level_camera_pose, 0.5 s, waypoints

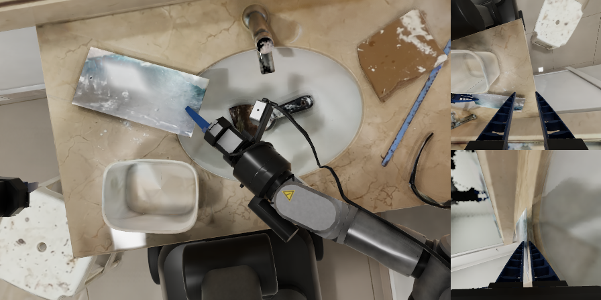R -82 795 55, -71 36 61, 27 93 -23, 10. L -357 655 -75, 8 100 0, -100 8 5, 40. Camera 831, -2 100 -3, 100 2 0
R480699264429536561527593477010 L411664231508600500400508505040

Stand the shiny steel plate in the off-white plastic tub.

R480678264428535560527594477000 L411663231508600500400508505041
